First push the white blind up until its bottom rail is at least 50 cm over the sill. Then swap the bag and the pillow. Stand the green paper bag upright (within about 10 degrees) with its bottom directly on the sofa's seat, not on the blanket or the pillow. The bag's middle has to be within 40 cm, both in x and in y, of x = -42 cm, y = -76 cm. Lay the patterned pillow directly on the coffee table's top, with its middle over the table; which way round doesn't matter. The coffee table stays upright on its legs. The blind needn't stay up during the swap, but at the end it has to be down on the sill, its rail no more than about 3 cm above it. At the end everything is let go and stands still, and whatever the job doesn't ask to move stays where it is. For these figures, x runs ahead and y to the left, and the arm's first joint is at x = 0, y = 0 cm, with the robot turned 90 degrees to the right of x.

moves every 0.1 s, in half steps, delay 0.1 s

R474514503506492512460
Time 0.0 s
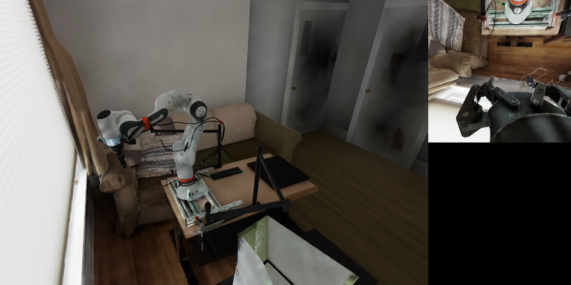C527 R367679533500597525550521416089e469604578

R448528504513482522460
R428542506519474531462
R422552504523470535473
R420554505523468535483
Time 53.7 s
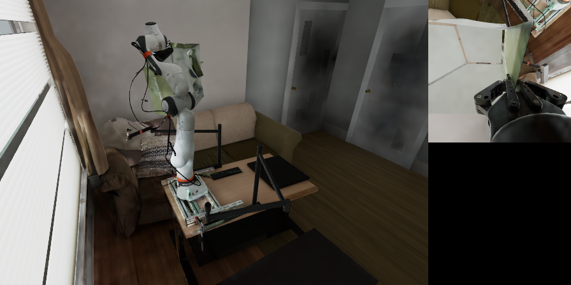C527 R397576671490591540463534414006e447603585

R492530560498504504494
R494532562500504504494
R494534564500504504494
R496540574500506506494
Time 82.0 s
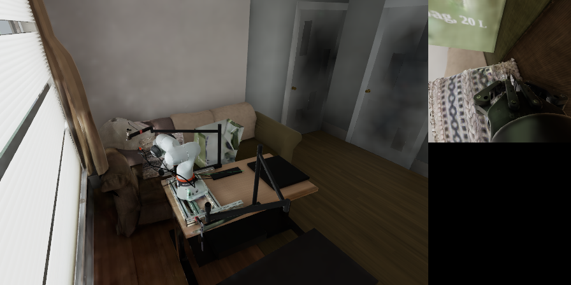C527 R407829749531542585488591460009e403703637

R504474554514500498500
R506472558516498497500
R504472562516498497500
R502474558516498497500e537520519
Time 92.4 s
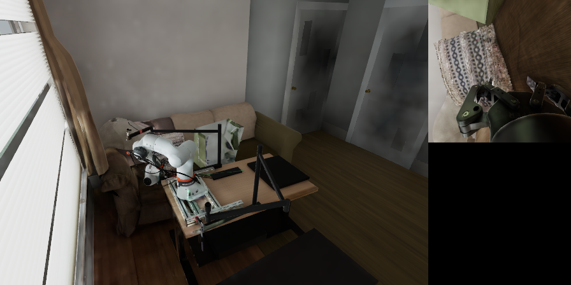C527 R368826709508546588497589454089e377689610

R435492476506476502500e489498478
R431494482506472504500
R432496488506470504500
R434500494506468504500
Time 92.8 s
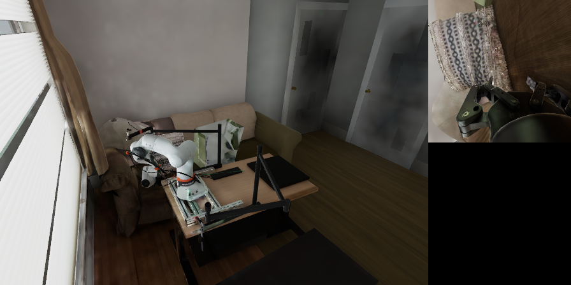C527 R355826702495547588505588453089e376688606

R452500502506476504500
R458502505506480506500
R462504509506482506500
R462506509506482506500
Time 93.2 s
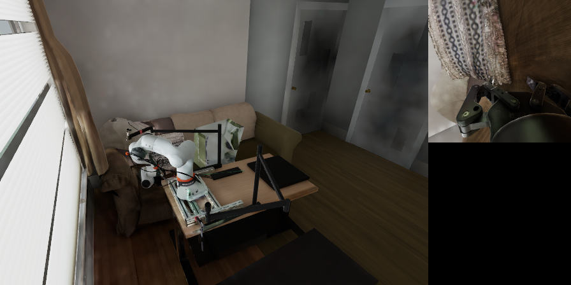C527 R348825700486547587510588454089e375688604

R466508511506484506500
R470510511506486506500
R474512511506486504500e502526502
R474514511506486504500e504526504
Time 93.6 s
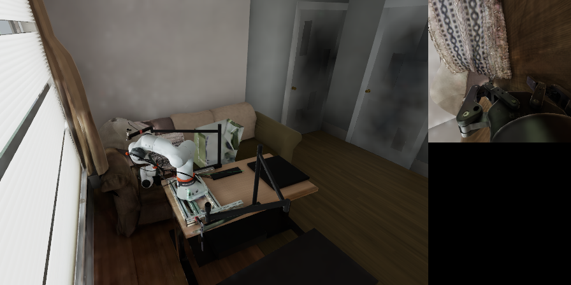C527 R344825699481547586512588455089e375688604

R476514511506488506500
R480516513504490506500
R487516516504492506500
R493516518504494506500
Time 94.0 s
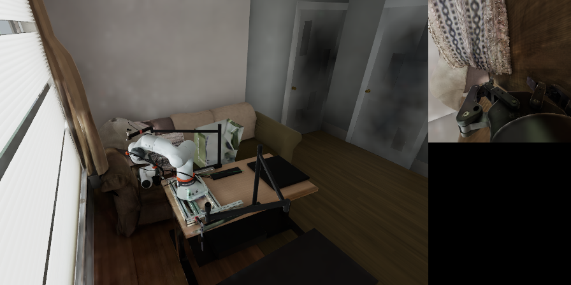C527 R340825698477546586514589456089e375688604

R499516518504496506500
R501516518504496506500
R501516518504496506500
R501516518504498506500
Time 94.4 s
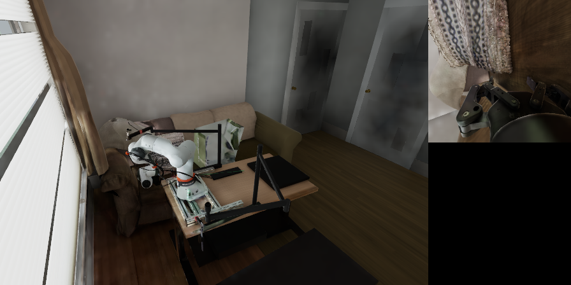C527 R340825698475546585514589457089e375689604

R501516516
R500512512
R498506508
R496498504
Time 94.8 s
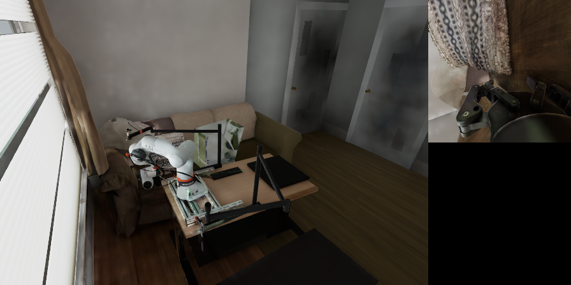C527 R340828700474544586513590458089e375691605

R496494502
R498494500
R500494498
R502496496
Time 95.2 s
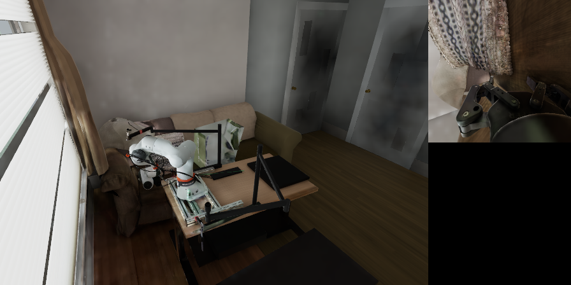C527 R340827701473543586512590458089e375692605

R502498496
R502498496
R502498496
R504498496
R504498496
R506498498
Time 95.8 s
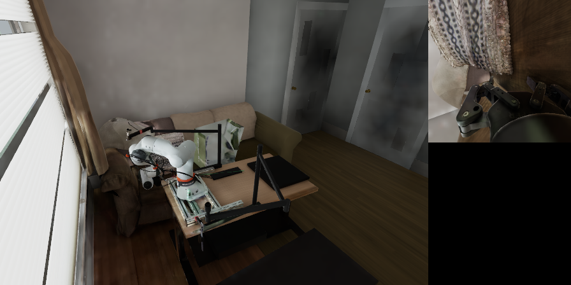C527 R339827700473543586513590459089e375692604

R506498498
R506498498
R504498498
hold
hold
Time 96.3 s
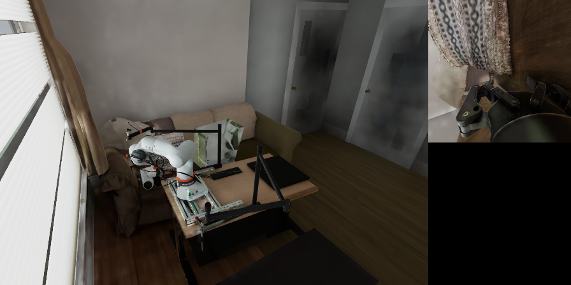C527 R340827700473544586513590458089e375692604

hold
hold
hold
hold
hold
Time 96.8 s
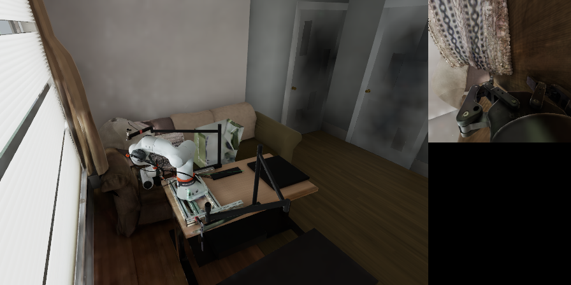C527 R340827700474544586513590458089e375691604

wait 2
R500508508
R501512516500502500500
R501514522
R501516522
R499520526500504500500
R497522526
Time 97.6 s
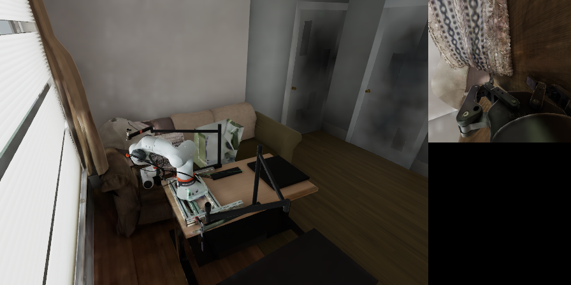C527 R341827701474544586513590458089e375691605

R495526528e519528535
R495530530500504498500e521532537
R495532528
R495528522
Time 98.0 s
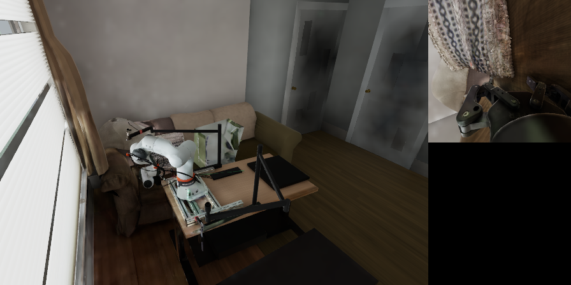C527 R341827703476544586511590457089e376692607

R495526516
R492524510
R492524508
R492524508
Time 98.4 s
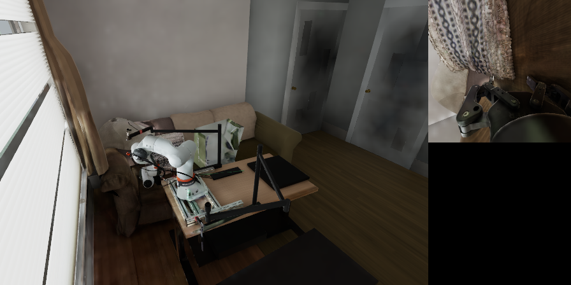C527 R341828705476544586511590457089e377693609

R494520508
R494514508
R494506506
R494506506
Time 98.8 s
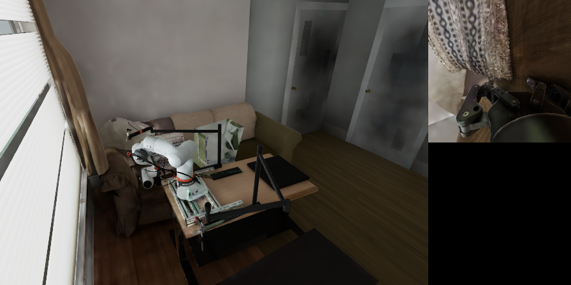C527 R341830705477545586512589457089e378694609

R494504506
R489502526
R485498544
R480496563
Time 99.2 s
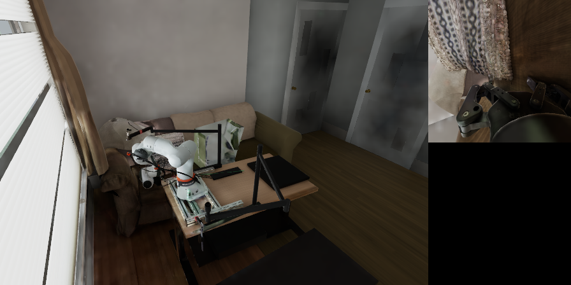C527 R341830705477545586513589457089e378695610

R478496575
R486500556
R483502547
R481504537e523522527
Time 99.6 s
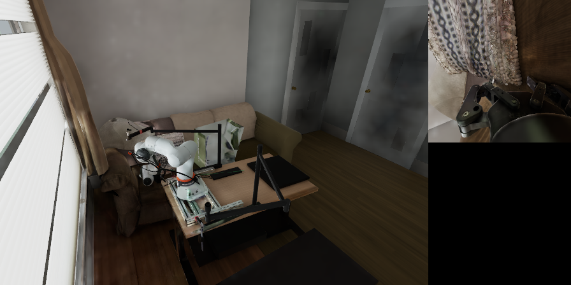C527 R339829714478545587511589457089e381697615

R479504533e523522527
R483502523
R485502521
R483502519
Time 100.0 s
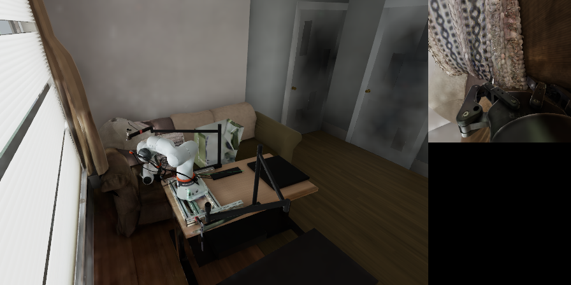C527 R338829719479545587511589457089e384699618

R483500521
R481500527502496502500
R479498531504496502500
R479498535506496504500e525522525
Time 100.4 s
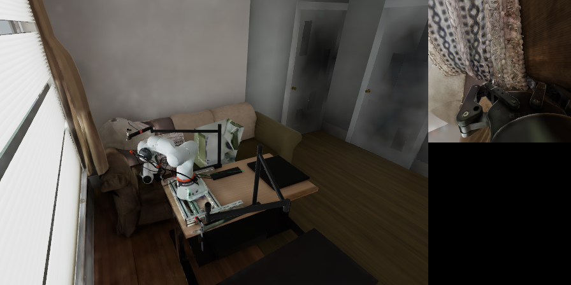C527 R338830720479547586512589455089e385699620

R483498533506496504500e523520523
R487496528506496504500
R500500500500500500500
hold
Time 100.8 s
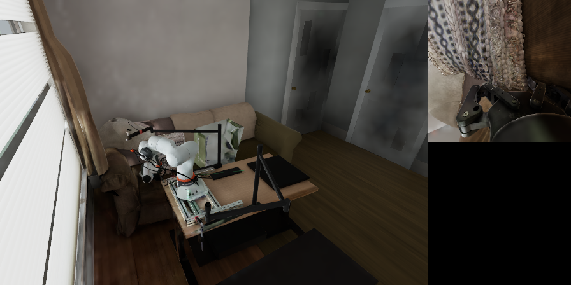C527 R337830721479547585512588454089e386700621

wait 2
R500492502504500502500
R498484502510498504500
R498474504514498504500
R498468504518496505500
R498460504522496507500
R498454506524496507500
R496448508526496507500e486478486
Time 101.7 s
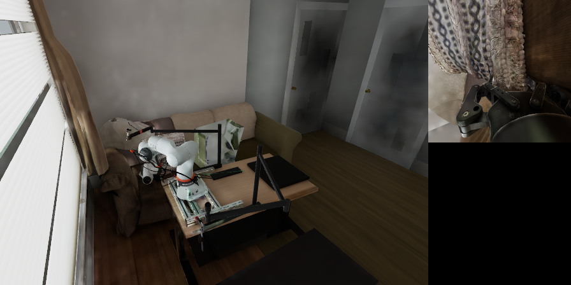C527 R337829720478544587511590458089e386700620

R496444510524496507500e488476488
R496440512524496509500
R496434512524496509500
R496428514526496511500
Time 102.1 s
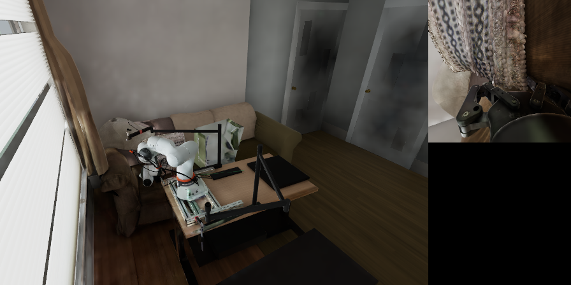C527 R337828719477537590511593464089e384700619

R497424516526498509500
R497420518526496511500
R497416520528498511500
R497412522528498511500e490464494
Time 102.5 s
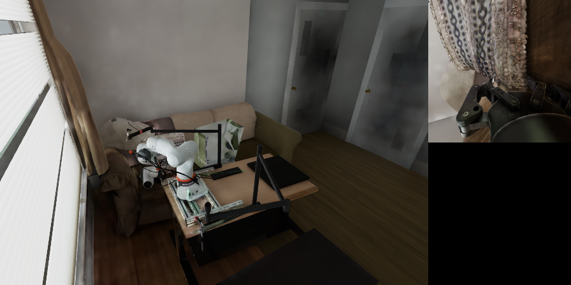C527 R338826719477531592509595470089e383701617

R495410524528498511500e490464498
R495416526524498509500
R493420528520496509500
R491424528516496507500
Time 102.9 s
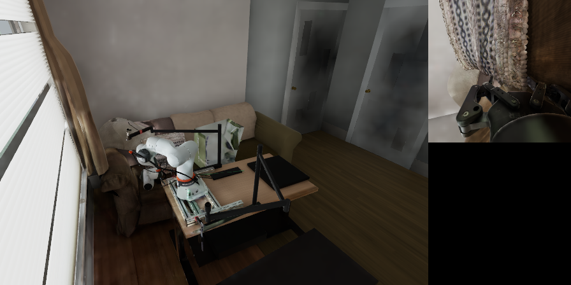C527 R338824718476525594508597476089e383701616

R491424530516496507500
R491426530514498508500
R491426530514498508500
R491426530514498508500
R491426530514498508500
R491434530514498508500
R491444532512498508500
R491452532512498508500
R489460532510498508500
R489466534508498506500
R489472536508498506500
R489480538506498506500
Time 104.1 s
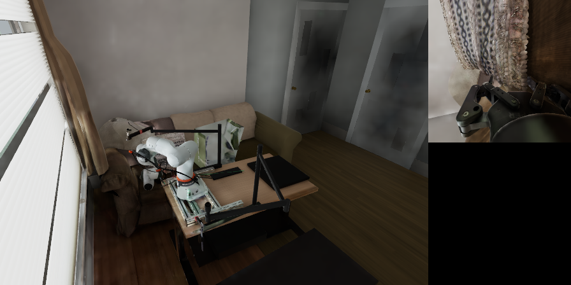C527 R338824718476525594508597476089e383700616

R487488538506498506500e523512529
R487492540506496504500e525516531
R489490540506496504500
R489486544508498502500
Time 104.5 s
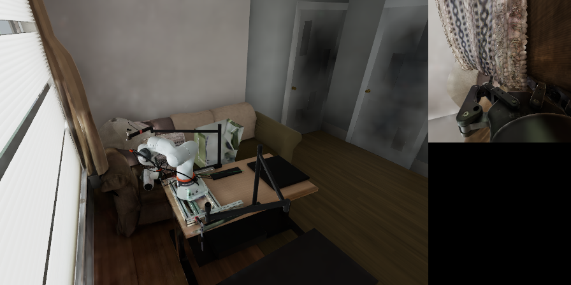C527 R338826718476526593507597475089e384702618

R488486550508498504500
R486488556508498504500
R486488556508498504500
R500500500500500500500
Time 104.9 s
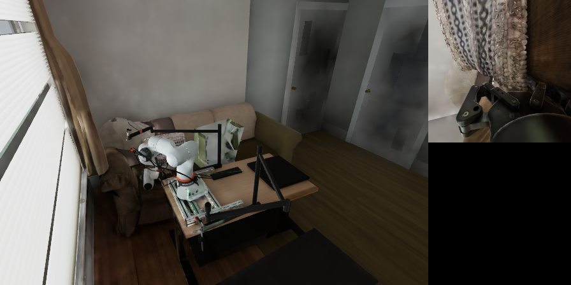C527 R338826719476528593508596474089e385702619

R500500500
hold
hold
Re487506478
Re475516455
